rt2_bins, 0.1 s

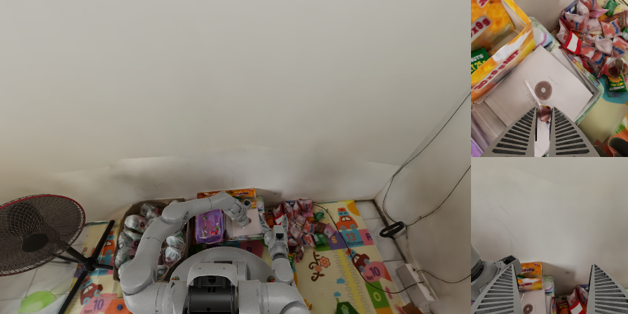R 409 -247 551, 93 -1 -36, -1 -100 1, 119. L 505 -119 275, 20 -20 -96, -65 -76 2, 22. Camera -125 -64 1653, 64 0 -77, 0 -100 0

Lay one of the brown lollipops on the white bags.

0 128 128 128 128 128 128 3 128 127 122 128 128 128 239
